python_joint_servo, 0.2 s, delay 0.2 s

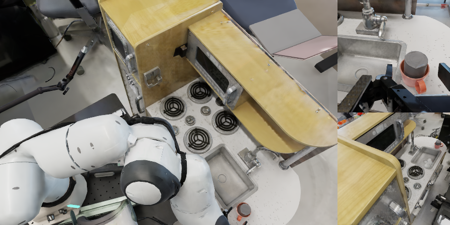R joints -20 67 -35 -108 124 97 29, 499 -382 91, 88 23 -43, 24 -97 -1, 68. Camera 231 -318 1149, 23 38 -90, 86 -51 0
arm.servo_j([-0.355, 1.164, -0.609, -1.876, 2.164, 1.689, 0.503])
arm.gripper.move(0.068)

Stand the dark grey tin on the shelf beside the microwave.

arm.servo_j([-0.356, 1.166, -0.609, -1.862, 2.188, 1.692, 0.507])
